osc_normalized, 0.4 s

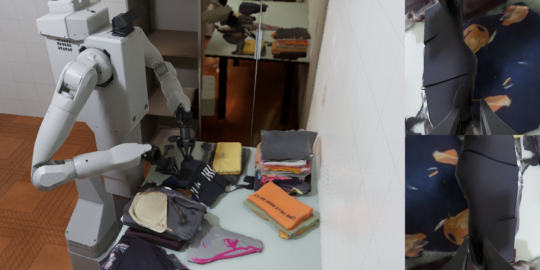R 344 -74 135, 47 42 -77, 87 -11 47, 14. L 349 51 142, 28 -58 -77, -85 23 -48, 18. Camera 962 -1461 1389, -27 78 -56, 94 33 0

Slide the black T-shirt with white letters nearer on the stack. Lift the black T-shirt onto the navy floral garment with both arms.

[-0.235, 0.039, -0.149, 0.000, 0.000, 0.000, 1.00, -0.236, 0.039, -0.160, 0.000, 0.000, 0.000, 1.00]
